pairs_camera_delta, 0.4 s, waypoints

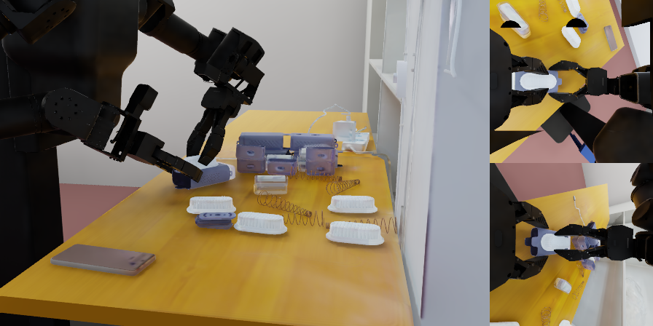R -130 26 1306, 62 41 67, 68 16 -72, 76. L -110 -11 1318, -37 92 -16, -68 -15 72, 38. Camera 341, 0 -98 -22

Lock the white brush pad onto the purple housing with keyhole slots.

R: position x=-6 y=+11 z=+0 rotation rx=-0.9 ry=-0.7 rz=+1.1 grip=-41 | L: position x=+18 y=+3 z=+8 rotation rx=+1.1 ry=-2.0 rz=-1.9 grip=-38
